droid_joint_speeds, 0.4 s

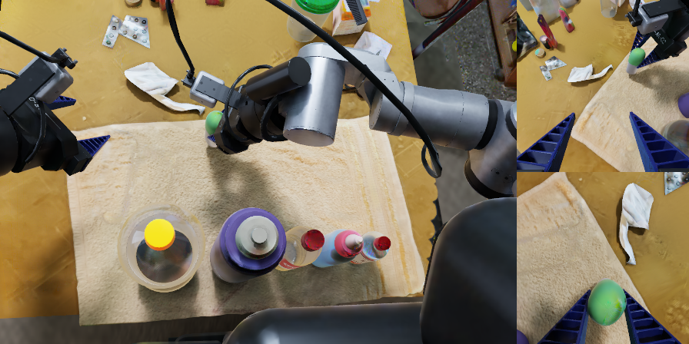R joints -82 -23 74 -82 -69 57 -78, 405 128 90, 19 45 -87, 92 -39 0, 42. L joints 24 83 26 -115 113 51 134, 360 322 222, 48 -53 -70, -74 -67 1, 73. Camera 104 190 860, 27 -17 -95, -4 -99 16

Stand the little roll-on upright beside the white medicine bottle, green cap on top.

[0.23, -0.71, 0.02, -0.83, -0.02, -0.05, -0.14, 1.00, 0.00, 0.00, 0.00, 0.00, 0.00, 0.00, 0.00, 0.30]
